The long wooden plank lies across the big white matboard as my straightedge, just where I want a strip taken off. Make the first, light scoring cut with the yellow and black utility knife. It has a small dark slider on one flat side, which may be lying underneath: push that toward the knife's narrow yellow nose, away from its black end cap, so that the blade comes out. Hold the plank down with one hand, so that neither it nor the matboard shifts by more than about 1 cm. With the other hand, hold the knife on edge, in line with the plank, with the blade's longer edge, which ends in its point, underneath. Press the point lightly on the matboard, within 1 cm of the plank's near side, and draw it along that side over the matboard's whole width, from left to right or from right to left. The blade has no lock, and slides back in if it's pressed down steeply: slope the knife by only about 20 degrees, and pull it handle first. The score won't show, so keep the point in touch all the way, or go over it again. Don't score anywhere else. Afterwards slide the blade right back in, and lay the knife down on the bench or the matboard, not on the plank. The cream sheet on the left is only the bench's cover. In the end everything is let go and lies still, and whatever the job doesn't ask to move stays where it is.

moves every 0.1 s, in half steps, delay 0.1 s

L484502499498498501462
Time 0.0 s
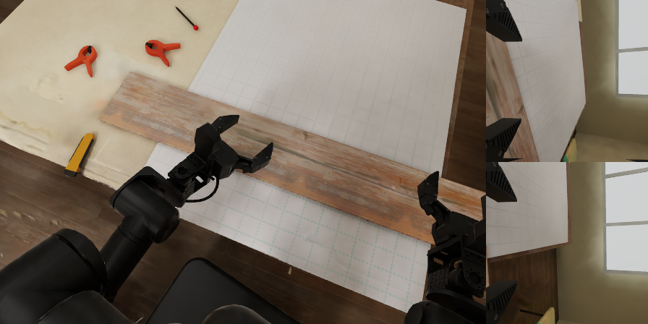C567 R624657307541526588591501458108e553655177 L513668344564531571574501433108e419653230

L469504495497496502462
L445508493495494504466e448476493
L431510491494492502481e436468490
L431510493496494505495
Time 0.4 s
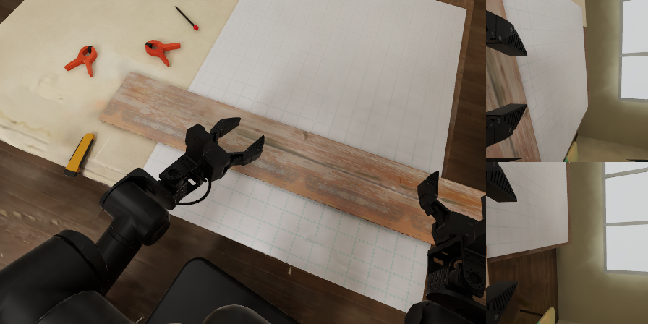C567 R624657307541526588591501458108e553655177 L505668343561533572576499435072e414651228

L434510491494494505500
L430508492494492505500
L424510491494492505500e450460479
L453508493497494502500e452466495
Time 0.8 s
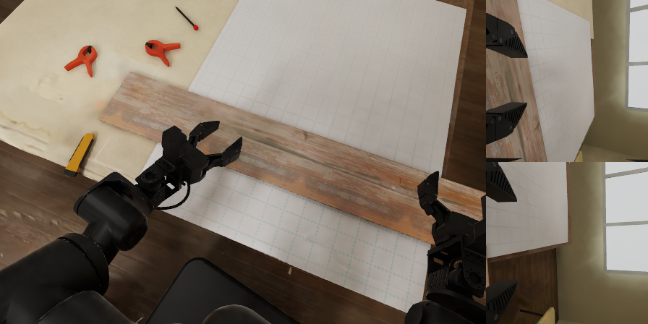C567 R624657307541526588591501458108e553655177 L492670342557538573579498439070e407646224

L449506495496494505500
L440510489492494503500
L424510491494492505500
L451506494497494502500e471470487
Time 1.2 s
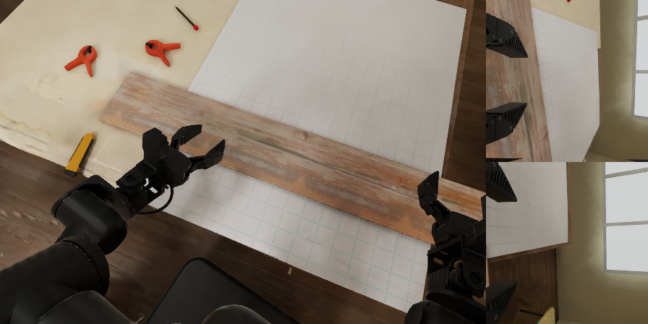C567 R624657307541526588591501458108e553655177 L480671340553542574582498443070e399639221

L452504495497494502500e467466492
L437510491494494505500
L423512492494492505500
L451506494497496502500
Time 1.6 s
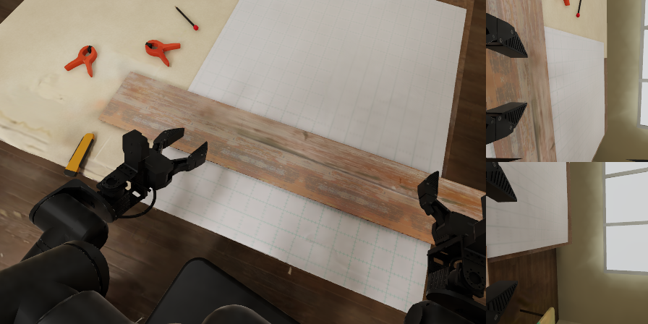C567 R624657307541526588591501458108e553655177 L469673339549545575585497447070e394633217

L451506494495494504500e477468489
L439508490494492505500e473458487
L424510491495492506500
L452506495497496502500
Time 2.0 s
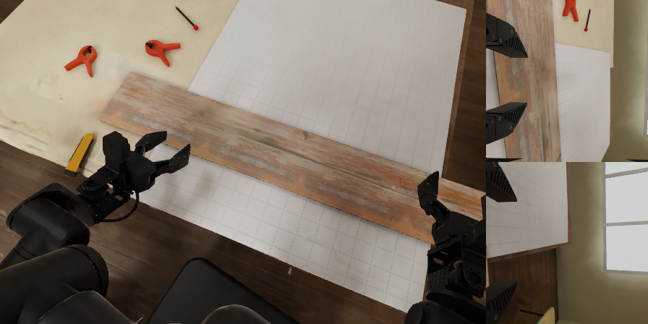C567 R624657307541526588591501458108e553655177 L458674337544549575587497451070e391627213

L449508495495494504500
L437508491495494504500e479460488
L423510489494492505500e476452488
L450510492494494505500
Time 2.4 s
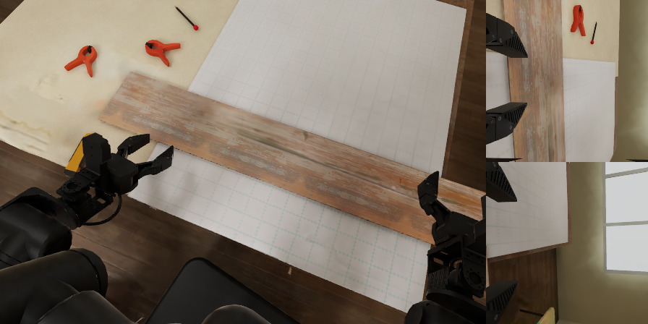C567 R624657307541526588591501458108e553655177 L446675336540552575589497455070e388621210

L451506494495494504500
L437508491495494504500
L421510490494492505500e485460489
L451506494495494504500e483466500
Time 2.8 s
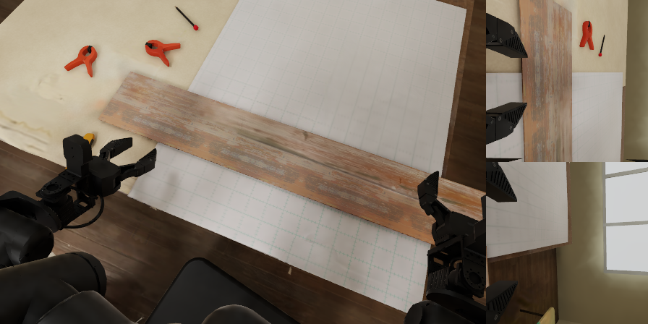C567 R624657307541526588591501458108e553655177 L435677334536555575591497458070e387616208

L451506494495494504500
L440508492495494504500
L421510490494492505500
L451506494495494504500e488472501
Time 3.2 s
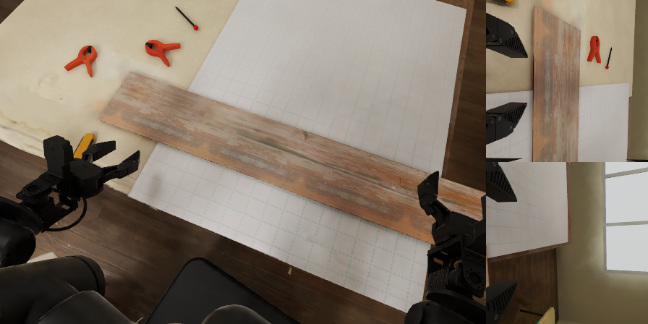C567 R624657307541526588591501458108e553655177 L423678333532559574593497462070e385610207

L449506495495494504500e487468502
L439508490495494504500
L421510490494492505500
L451506494495494504500
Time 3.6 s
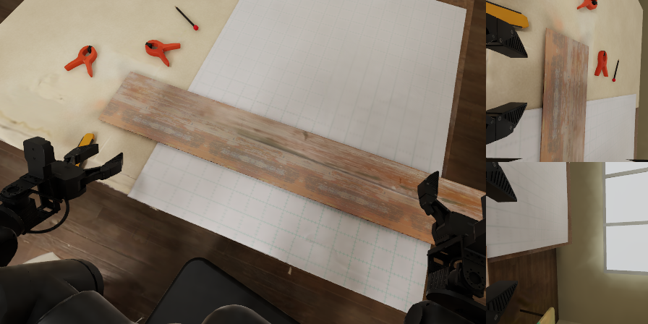C567 R624657307541526588591501458108e553655177 L412679332527562573594498467070e383605206

L451506494495494504500
L439508490494494502500e491472504
L423510489494492505500e488468507
L450506492495494504500
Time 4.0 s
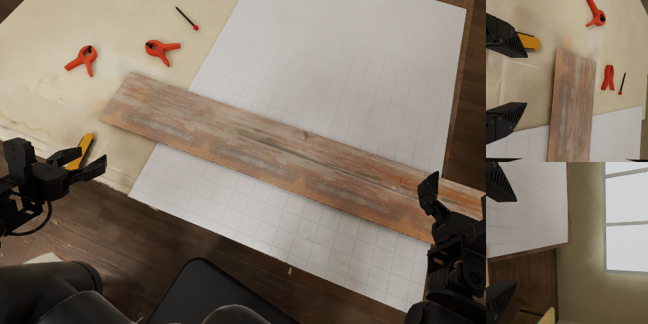C567 R624657307541526588591501458108e553655177 L400681330523565572596498471070e382602206

L459504495497496502500
L458504493497496502500
L454504494495496504500
L465504496497496502500
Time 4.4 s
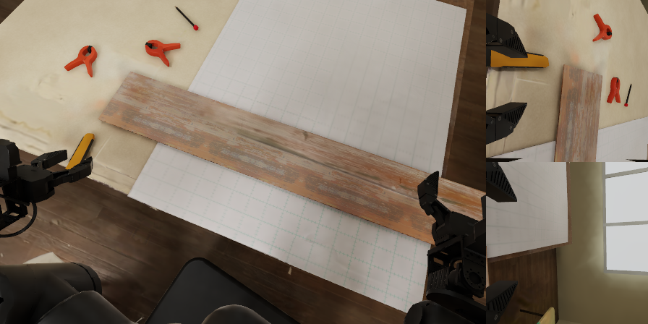C567 R624657307541526588591501458108e553655177 L391682329519568571597499475070e381599207

L472502498497496502500
L480502497e493484508
L483502497e491484509
L482504496
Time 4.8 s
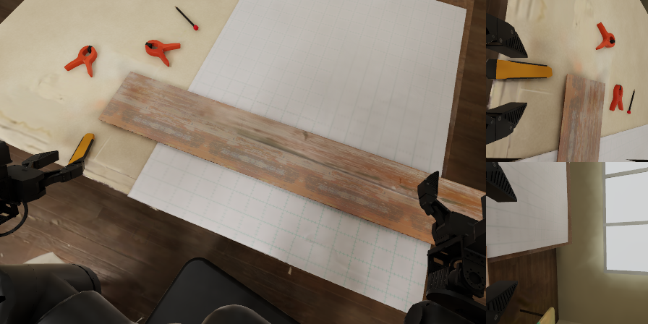C567 R624657307541526588591501458108e553655177 L386682329517569571597500477070e380597208

L485504496497498500500
L486502498
L484502499497498502500
L489502498
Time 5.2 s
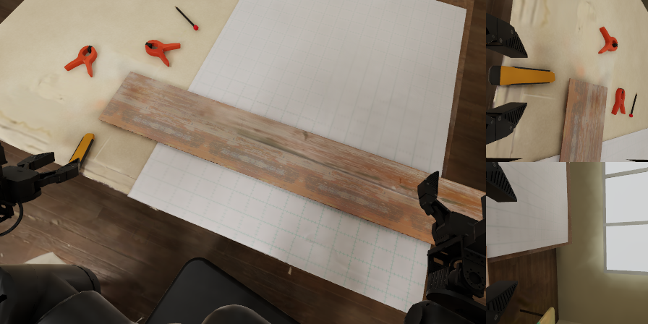C567 R624657307541526588591501458108e553655177 L383683328516570570597499478070e380596208

L494500499
hold
hold
hold
L498510504500500500484
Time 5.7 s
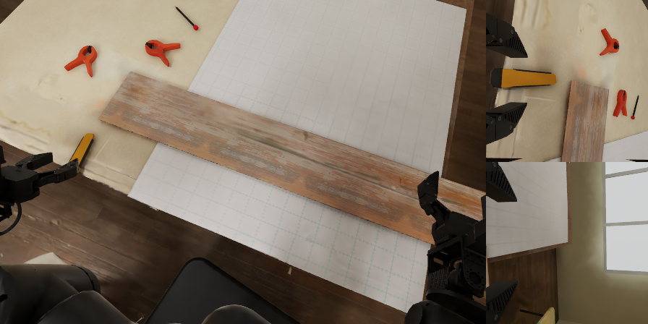C567 R624657307541526588591501458108e553655177 L382683328516570569598500478070e379596209

L499520508500500500484
L505532514502500499487
L505534516502500499495
L505534514
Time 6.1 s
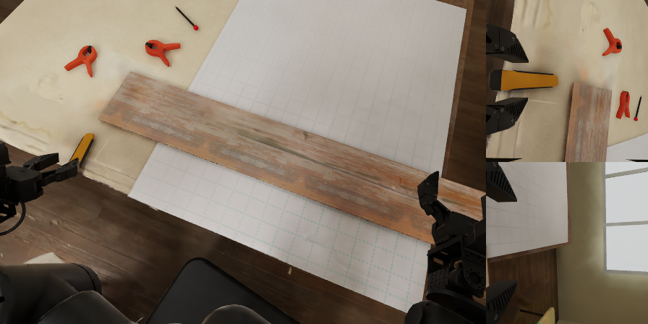C567 R624657307541526588591501458108e553655177 L382687329515570569598500478055e379599211

L503518510
L503514508
L503514510
L505516511
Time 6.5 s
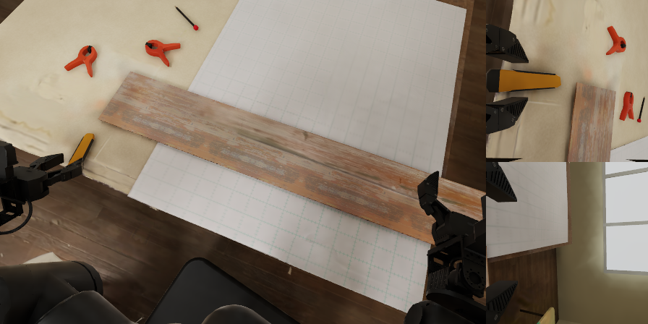C567 R624657307541526588591501458108e553655177 L382691331516570569598500478054e379602213

L504514512
L503512510
L504510512
L505510511
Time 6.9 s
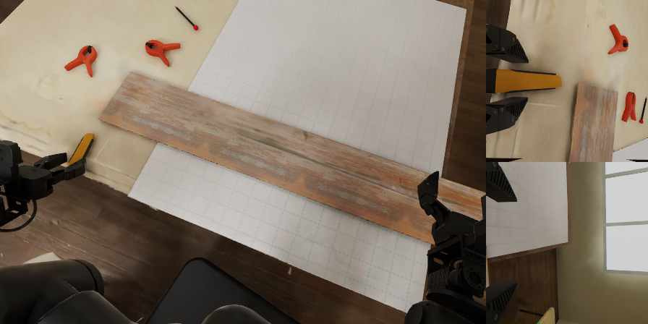C567 R624657307541526588591501458108e553655177 L382694333516570569598500478054e378604215

L506506508500498500460
L502504503500498500460
L504500502500500500460
L504500502500500500465
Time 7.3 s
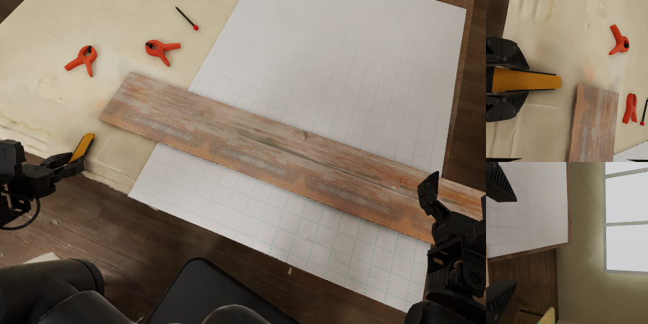C567 R624657307541526588591501458108e553655177 L382695334515570570598500479035e378605216

L504500502500500500465
L504500502500500500465
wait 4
L500484500
L500468500
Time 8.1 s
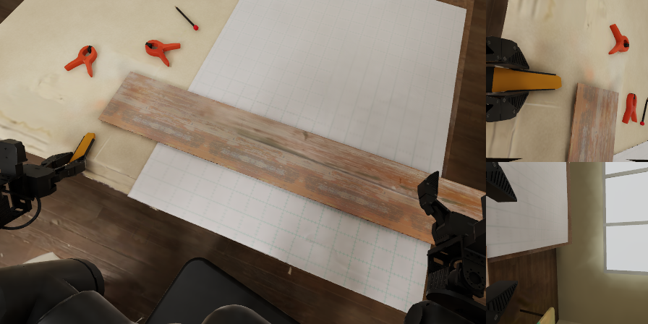C567 R624657307541526588591501458108e554655177 L383695334515570569598500479035e378605216

R494500502499496498500e535494480 L504446499503502500490
R488500501495492496500e549490469 L512434496503504500490
R476502500489484488460 L536446491503508500490
R462498503487478485460 L555464490503512500490
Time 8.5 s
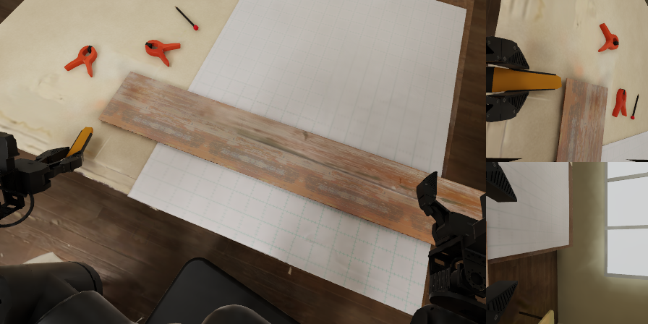C567 R622657307538527589592498462106e560654174 L386685334517569570597500477035e378600213

R456498505484474485460e560478471 L565482487502514499490
R456498505484472485470e566476475 L567488486502516499490
R471496504489482488487 L543494488502510499490
R471496504489482488495 L545494490502508499490e506504491
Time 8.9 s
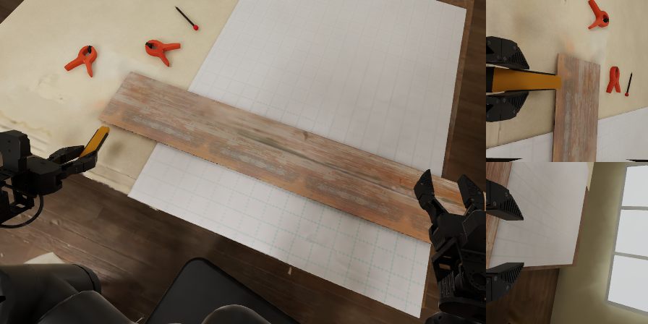C567 R614657307525533591597486479063e570650169 L399681332524568569595499468035e378597212

R459496505487474485500 L558494488503512500490
R474492504492482489500 L549494492503510498490
R472496503490482490500 L547492493503508498490
R461498504485476486500 L559492489503512498490
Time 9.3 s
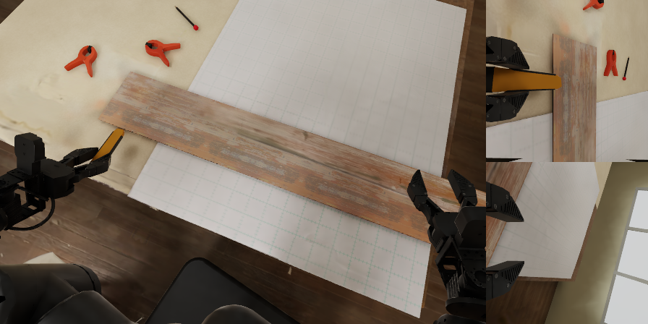C567 R608657308515539591597477494061e578647168 L409680330529567568592499461035e379598211

R474494504491484487500 L549492492503510498490
R472494506492482489500 L547494490502510499490
R459500505485474486500 L561494488503512500490
R474494504489482488500 L547494490502510499490
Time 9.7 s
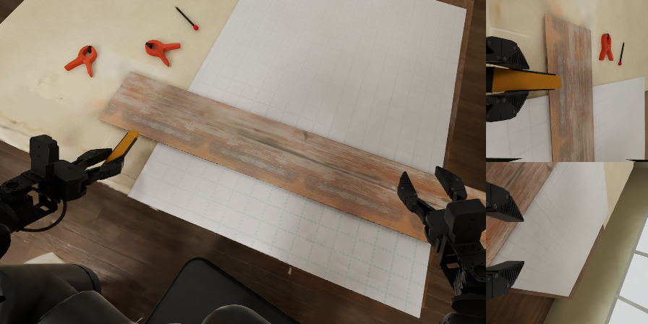C567 R601658309505546589595469511061e585642168 L420679328535566567589499454035e379598211

R472492506492482489500 L547494490502510499490
R461496504488476487500 L560494491503514498490
R474494502490484490500 L550494491503510498490
R474494504489482488500 L549494492502510499490
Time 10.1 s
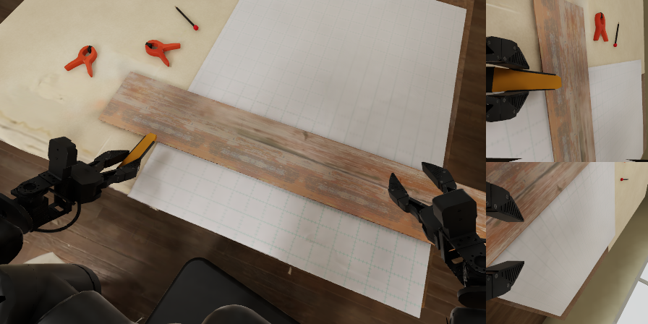C567 R594657309497553585589463527061e593637171 L431678326541564565585499447035e378598212

R461498504487476485500 L562492490503512498490
R475494506492482489500 L549492492503510498490
R472494506489482488500 L549492492503510498490
R465498503487476485500 L561492492504512499490
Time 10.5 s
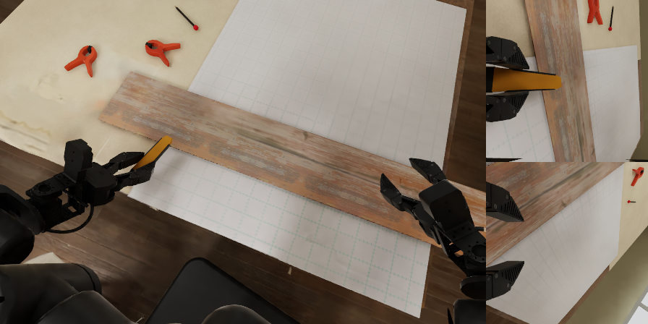C567 R588657310490561579581460542061e598632175 L441677324546563563581499441035e377599214

R474492504492482489500 L550492494502510499490
R475496503489482488500 L549492492500510497490
R465498503485476486500 L560492491503512498490e501522514
R475494506492484489500 L550492494503510498490e501520509
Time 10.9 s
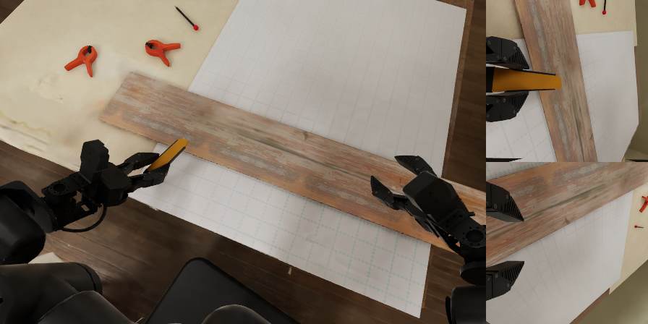C567 R581657310483569571570458557061e603626181 L452676323551562560576500435035e376601218

R476494505492484489500 L550492494503510498490
R462498503485476486500 L562492490504512499490
R475494506492482489500 L550492491502510499490
R473494507492482489500 L549492492500510497490
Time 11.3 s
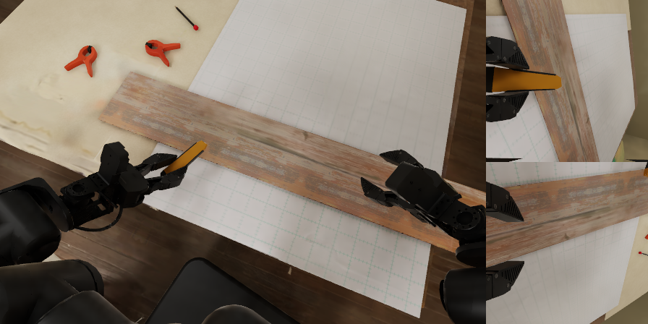C567 R575656310480575563558457570061e606621189 L463675321556560557571500430035e376605222

R464500504485476486500 L561492492503512498490
R471492508492482489500 L550492494503510498490
R473492507492482489500 L549494492503510498490
R462498503485476486500 L560494491504512499490
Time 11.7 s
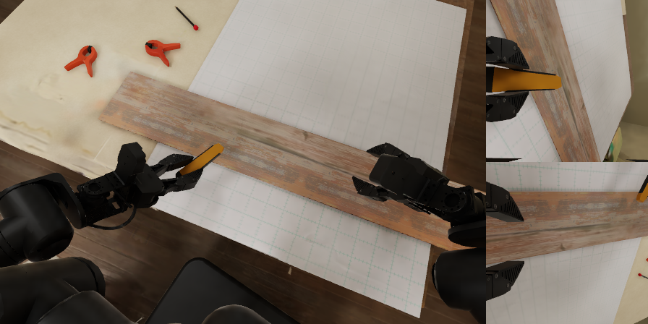C567 R569656311479582553544459580061e608616197 L473674319561559553566500425035e375608228

R470494507492482489500 L550492491502510499490
R473494507492482489500 L550490491502510499490
R465500503485476486500 L560492491503512498490
R470494507492482489500 L550490494502510496490
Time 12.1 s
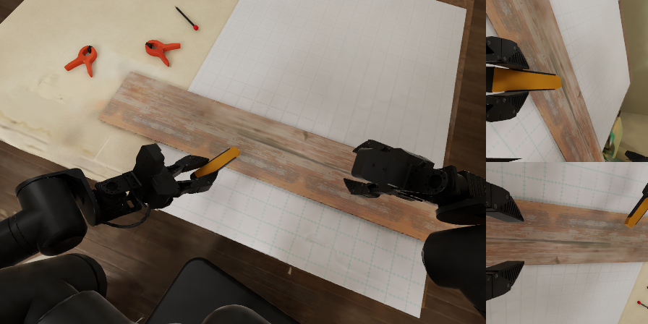C567 R562656311478588542528464589061e608611205 L483673317565558550560501420035e375611235

R473494507492482489500 L549494492503510498490
R465498503486476488500 L562494490504512499490
R473496507491482491500 L549494492502510499490
R473496507492482489500 L550490494502510496490
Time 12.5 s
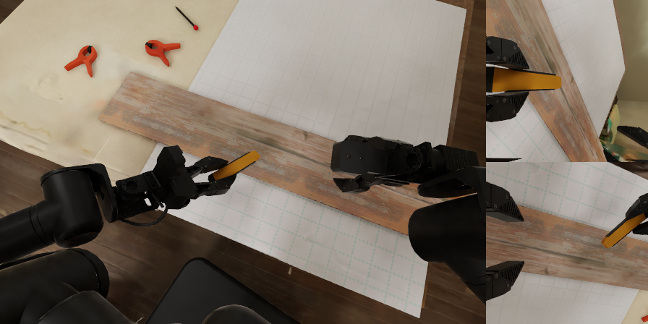C567 R555655311480593532512470595061e605606214 L494672316569556545554502416035e377615245

R465498503487476485500 L561492492503512498490
R469494505490482490500 L547492493502510499490
R475496506492484489500 L547492493503510498490
R466498505487476485500 L561494492503512498490
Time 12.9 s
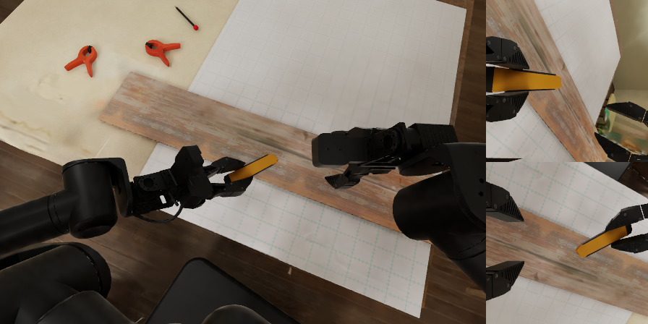C567 R550655312484596522497477597061e602602222 L505670314573555541547503412035e379619254

R469496505490482490500 L547494493503510498490
R473496507490484490500 L550490494503510498490
R468500504487478485500 L560494491502512499490
R471496504492482489500e475458538 L548490495503510498490
